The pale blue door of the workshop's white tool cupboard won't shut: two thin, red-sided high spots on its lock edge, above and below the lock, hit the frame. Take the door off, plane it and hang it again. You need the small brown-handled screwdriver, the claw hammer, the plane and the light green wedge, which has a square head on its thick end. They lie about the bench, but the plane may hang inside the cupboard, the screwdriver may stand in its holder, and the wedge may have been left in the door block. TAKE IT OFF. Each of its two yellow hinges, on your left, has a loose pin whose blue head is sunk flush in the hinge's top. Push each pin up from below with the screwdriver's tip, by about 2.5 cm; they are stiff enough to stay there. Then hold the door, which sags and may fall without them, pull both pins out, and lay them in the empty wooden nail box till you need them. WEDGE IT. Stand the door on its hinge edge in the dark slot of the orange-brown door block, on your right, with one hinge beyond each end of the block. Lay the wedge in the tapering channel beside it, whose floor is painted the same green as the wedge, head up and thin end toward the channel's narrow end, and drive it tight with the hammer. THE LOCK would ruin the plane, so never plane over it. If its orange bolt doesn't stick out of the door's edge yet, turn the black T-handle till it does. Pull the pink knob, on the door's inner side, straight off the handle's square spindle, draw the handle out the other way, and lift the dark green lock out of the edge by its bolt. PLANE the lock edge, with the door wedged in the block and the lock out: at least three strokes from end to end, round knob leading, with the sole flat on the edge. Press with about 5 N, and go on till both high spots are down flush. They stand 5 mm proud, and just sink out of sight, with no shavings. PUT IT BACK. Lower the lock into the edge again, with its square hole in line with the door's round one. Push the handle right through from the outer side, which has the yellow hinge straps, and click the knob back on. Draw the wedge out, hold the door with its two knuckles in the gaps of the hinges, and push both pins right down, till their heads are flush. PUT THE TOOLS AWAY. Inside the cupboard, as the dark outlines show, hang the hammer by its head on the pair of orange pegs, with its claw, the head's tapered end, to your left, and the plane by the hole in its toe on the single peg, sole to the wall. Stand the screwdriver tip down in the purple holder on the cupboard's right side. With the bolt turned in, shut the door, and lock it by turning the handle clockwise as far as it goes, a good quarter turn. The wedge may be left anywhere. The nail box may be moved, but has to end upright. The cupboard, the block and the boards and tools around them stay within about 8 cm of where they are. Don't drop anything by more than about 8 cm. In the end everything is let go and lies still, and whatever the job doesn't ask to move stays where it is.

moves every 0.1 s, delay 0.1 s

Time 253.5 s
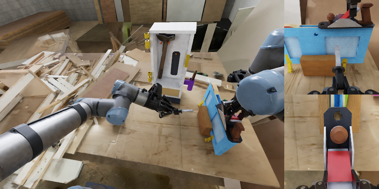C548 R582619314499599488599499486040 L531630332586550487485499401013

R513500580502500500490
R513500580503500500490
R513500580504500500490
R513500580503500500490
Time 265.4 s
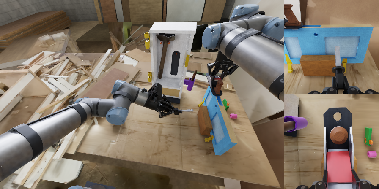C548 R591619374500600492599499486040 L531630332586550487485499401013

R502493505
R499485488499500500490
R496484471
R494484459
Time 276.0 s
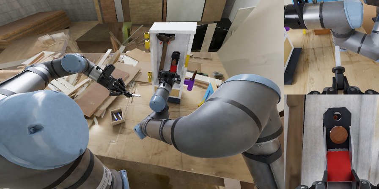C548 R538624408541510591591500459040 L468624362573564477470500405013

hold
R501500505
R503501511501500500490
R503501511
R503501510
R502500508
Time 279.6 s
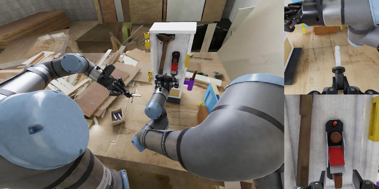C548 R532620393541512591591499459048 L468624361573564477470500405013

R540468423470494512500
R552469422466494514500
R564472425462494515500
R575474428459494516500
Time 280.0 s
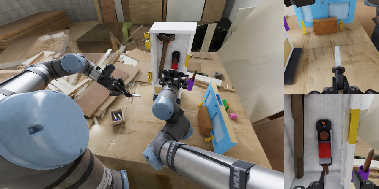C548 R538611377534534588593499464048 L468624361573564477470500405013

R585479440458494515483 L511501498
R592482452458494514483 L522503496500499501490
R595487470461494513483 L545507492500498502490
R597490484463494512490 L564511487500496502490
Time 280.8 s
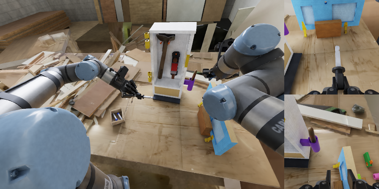C548 R581605362515586549597497475031 L487627359573566480474500404013

R599501512468494509500 L595516479500495502490
R599504512468494509500 L595516479501494502490
R594518512470494509500 L596515479501494503490
R589531511471495508500 L596516479500494503490
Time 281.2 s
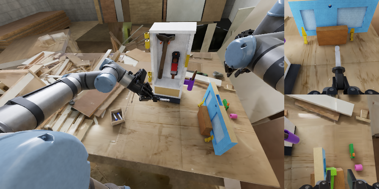C548 R604606366507597524598497480031 L509631355572568484478500403013

R572552508477496507500 L596516479500494503490
R555569506483497505500 L596517479500495502490
R536583504489498504500 L584515481500495502490
R521592502494499502500 L572514483500496502490
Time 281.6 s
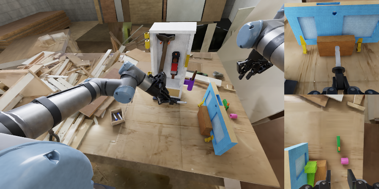C548 R622616368501600504599499484031 L532634350571570488482500402013

R511597501497499501500 L550510488500497501490
R505599500 L532506492
R502588499 L518504496
R501576499 L509502498
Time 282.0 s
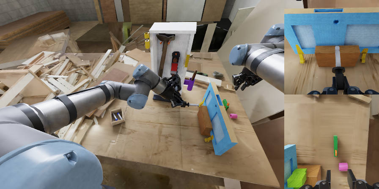C548 R626639369500600500599500485031 L546637347570570490485500401013

R501553499 L504502499
R501534499 L502502499
R501519500
R500509500
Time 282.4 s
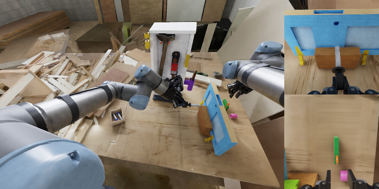C548 R626653368500600500599500486031 L547637347570570490486501401013

R500504500
hold
hold
hold
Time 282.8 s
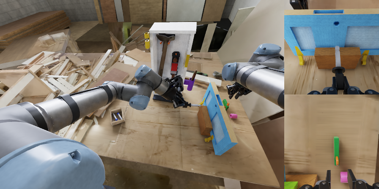C548 R626655368500600500599500486031 L548637347570570490486500401013

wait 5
R500509500
R500519500
R500535500
R500548500
R500547500
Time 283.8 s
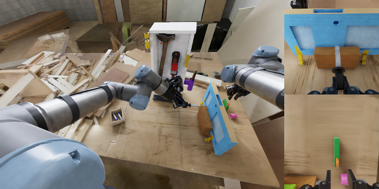C548 R626659368500600500599500486031 L547637347570570490485500401013

R500543500
R500533500
R500526500
R500517500
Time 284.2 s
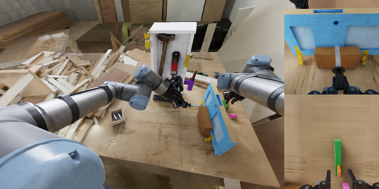C548 R626669368500600500599500486031 L547637347570570490485500401013

R500511500
R500506500
R500503500
hold
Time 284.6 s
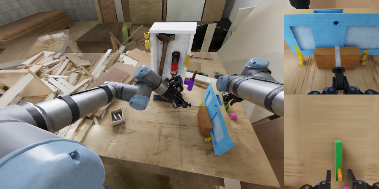C548 R626672369500600500599500486031 L547637347570570490486500401013

hold
hold
hold
hold
R500499500500500500470
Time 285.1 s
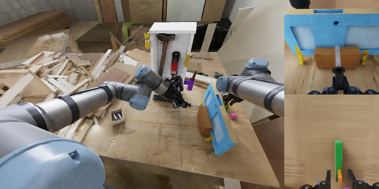C548 R626673369500600500599500486031 L547637347570570490486500401013

R500499500500500500470
R500499500500500500470
hold
R500499500500500500481
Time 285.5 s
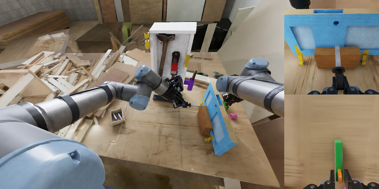C548 R626673368500600500599500486013 L547637347570570490486500401013

R500499500500500500494
R500499500500500500494
R500499500500500500494
R500488500
R500476500
R500454500
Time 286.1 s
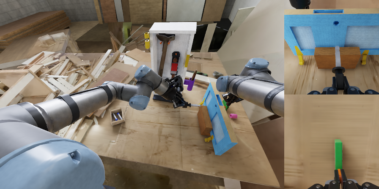C548 R626672368500600500599500486007 L547637347570570490486500401013

R500436500
R500422500
R500413500
R500408500
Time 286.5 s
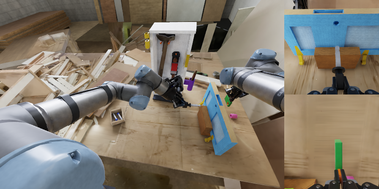C548 R626659369500600500599500486007 L547637347570570490486500401013

R500406499
R499405499
R499404498
R490407492
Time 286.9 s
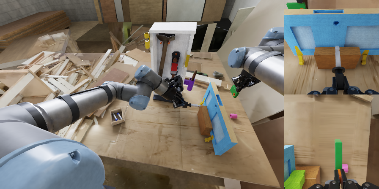C548 R626636369500600500599500485007 L547637347570570490486500401013

R481411487
R464427475
R449443466
R437464457
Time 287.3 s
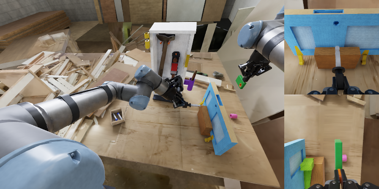C548 R622615366500600500599500485007 L547637347570570490486500401013

R429480452
R425492449
R422498447
R425506449
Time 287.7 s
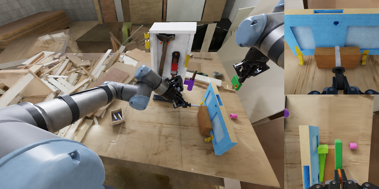C548 R606608355500600500599500485006 L547637347570570490486500401013

R429512452
R448517464
R465521476
R481517487
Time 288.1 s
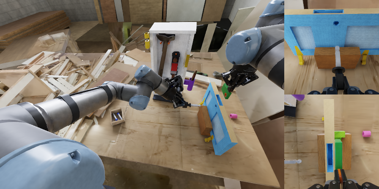C548 R590610344500600500599500485006 L547637347570570490486500401013

R490513493
R495508497
R498505499
R499503500
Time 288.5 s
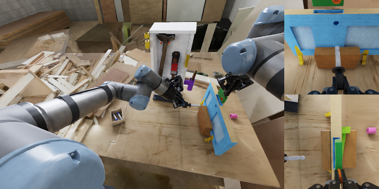C548 R587613341500600500599500485006 L547637347570570490486500401013

R499502500
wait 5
R500502500500501501494
R500504500
R500504500
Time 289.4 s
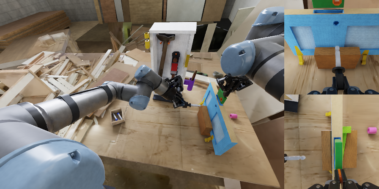C548 R586614341500600500599500485007 L547637347570570490486500401013

R501503500
R501507500
R501511500
R501515500
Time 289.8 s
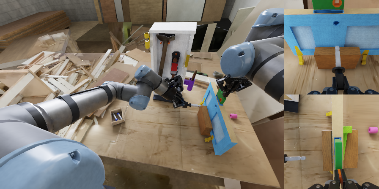C548 R586615341499600500599501485007 L547637347570570490486500401013

R501516500
R501516500
R501515500
R501514500
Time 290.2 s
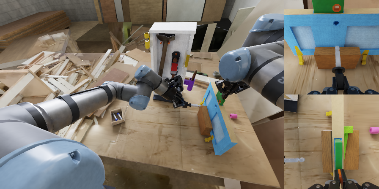C548 R586618341499600500599501485007 L547637347570570490486500401013

R501512500
R501511500
R501511500
R501510500
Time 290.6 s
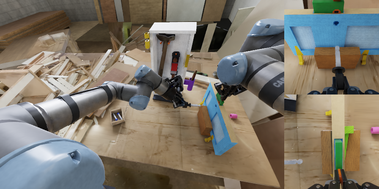C548 R586621341499600500599501485007 L547637347570570490486500401013

R501509500
R501508500
R501507500
R501507500
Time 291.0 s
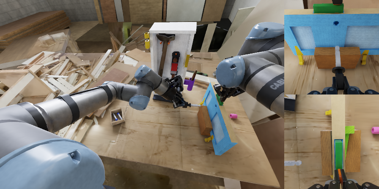C548 R586623341499600500599501485007 L547637347570570490486500401013

R501506500
R501506500
R501506500
R501505500
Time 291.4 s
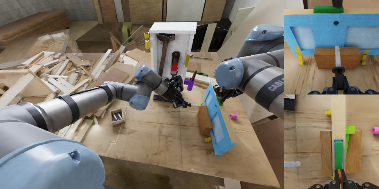C548 R586625341499600500599501485007 L547637347570570490486500401013

R501505500
R501505500
R501505500
R501505500
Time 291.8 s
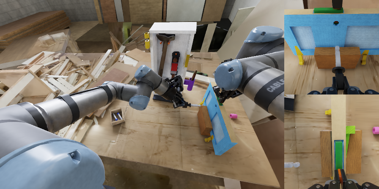C548 R586626341499600500599501485007 L547637347570570490486500401013

R501505500
R501505500
R500504500
R500503500500500500524
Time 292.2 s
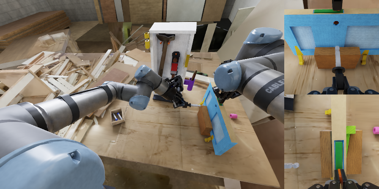C548 R586627341499600500599501485007 L547637347570570490486500401013

R500502500500500500524
R501502500500500500524
R501501500500500500524
R501501500500500500516
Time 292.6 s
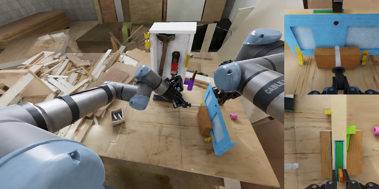C548 R586627341499600500599501485022 L547637347570570490486500401013

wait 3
R501488500 L506499499
R503477500500498501500 L511499498
R518477503505486504520 L522498497499501500490
R533480506511473508520 L531498496
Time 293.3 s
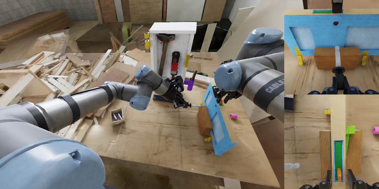C548 R587626341499600500599501485031 L548637346570570490485500401013

R547490508516462511520 L538498495
R556498510519454513520 L542498494499501499490
R561505510521450514509 L539498494
R563509510522449514500 L535498495
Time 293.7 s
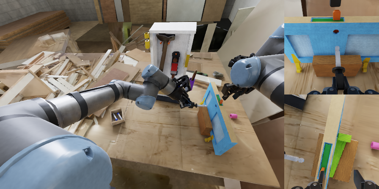C548 R596623343489599508599510513051 L557637345570570489485499401013

R564511510522448514500 L524498496
R565512510522448514500 L516498498
R565511511522448514500 L509499499
R566511511523447515500 L504499500
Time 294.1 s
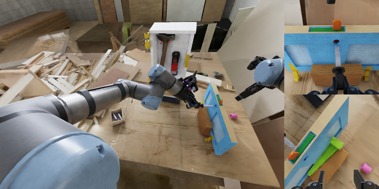C548 R611626346471594516582515555051 L563637344571570488484499401013

R566515510523447515500 L502499500
R566519510523447515500
R561536509521452514500
R555551508519457513500
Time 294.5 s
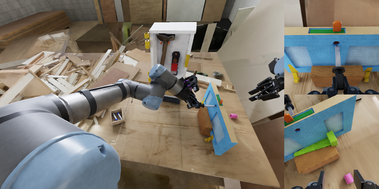C548 R627629348453587516548511587051 L564636344571570488484499401013

R541569506514468510500
R529581504510478507500
R517589502506487504500
R509594501503493502500
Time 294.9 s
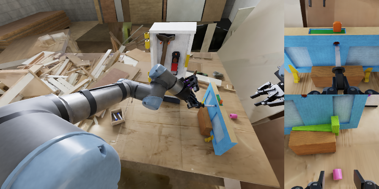C548 R638644350441580510520502598051 L564636344571570488484499401013

R504585500501496501500
R501574500
R500552500
R500533499
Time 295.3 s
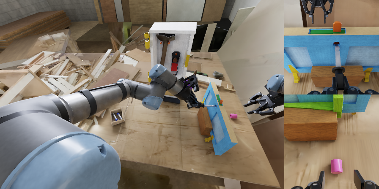C548 R639664350440579509515500599051 L564636344571570488484499401013

R500518499
R500509500
R500504500
hold
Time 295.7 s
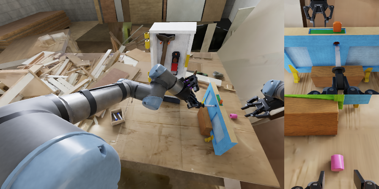C548 R639670350439579509515500599051 L564636344571570488484499401013

hold
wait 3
R496504501 L501500500
R492509501 L502500500
R488513502 L503500500
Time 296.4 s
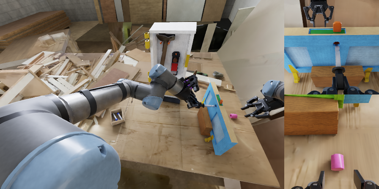C548 R639671350440579509515500599051 L564636344571570488484499401013

R486516502500501500500 L504500500
R485518503 L505500500
R488514502 L504500500
R488515502 L504500500
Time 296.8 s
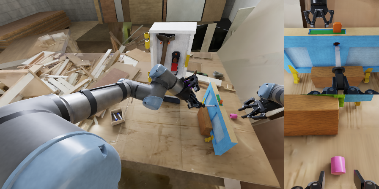C548 R636675350440579509515501599051 L565636344571570488484499401013

R487515502 L504500500
R486516502 L504500500
R485518503501501501500 L505500500
R485518503 L505500499
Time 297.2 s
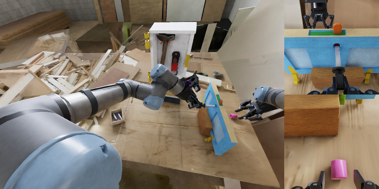C548 R633678351440579509516501599051 L565636344571570488484499401013

R488514502 L504500500
R491510502 L506500499
R495506501 L507500499
R497503501 L511500499
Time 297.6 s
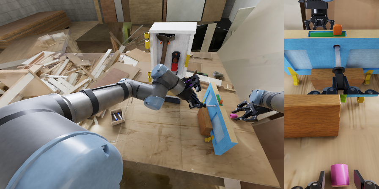C548 R631682351439579510516500599051 L566636344571570488484499401013

R498501501 L513500498
L515501497
L515501498
L514500498
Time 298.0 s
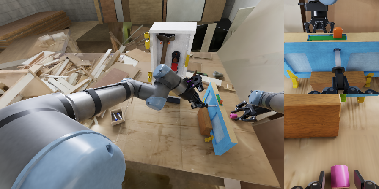C548 R630683351439579510516500599051 L569636344571570488484499401013

L514500498
L513500498
L512500498
L510500499
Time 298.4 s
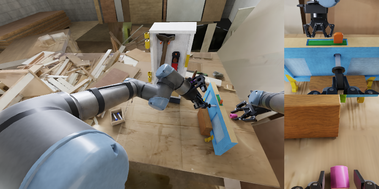C548 R630683352439579510517500599051 L572636343571570488484499401013

L509500499
L508501499
L508500499
L507500499
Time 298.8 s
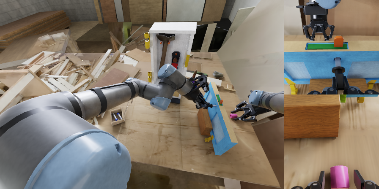C548 R630683352439579510517500599051 L574636343571570488484499401013

L507500499
L506500499
L506501499
L505501499
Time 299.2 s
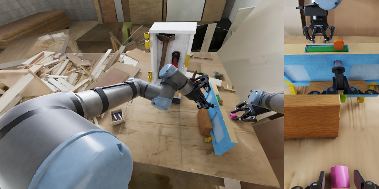C548 R630683352439579510517500599051 L575636343571570488484499401013

L505501499
L505501499
L505500499
L505500499
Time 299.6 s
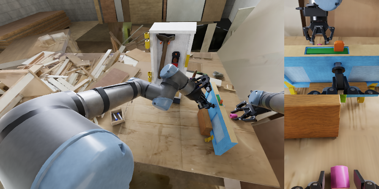C548 R630683352439579510517500599051 L576636342571570488484499401013

L505501499
L506501499
L505501500
L504501500
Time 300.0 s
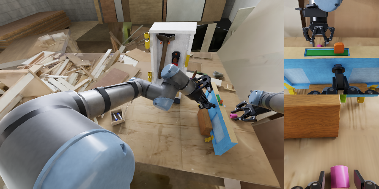C548 R630683352439579510516500599051 L577636342571570488484499401013

L503501500
L502501500
hold
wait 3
R500500500500500500460
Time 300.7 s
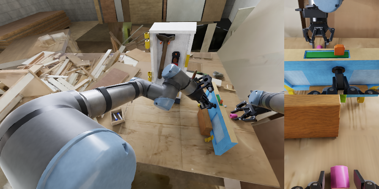C548 R630683352439579510516500599051 L578636342571569488484499401013

R500500500500500500460
R500500500500500500460
hold
R500500500500500500461
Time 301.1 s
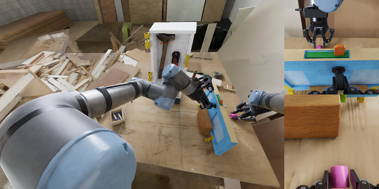C548 R630683352439579510516500599034 L578636342571570488484499401013

R500500500500500500473
R500500500500500500473
R500500500500500500473
R500489499
R500478499
R495457496
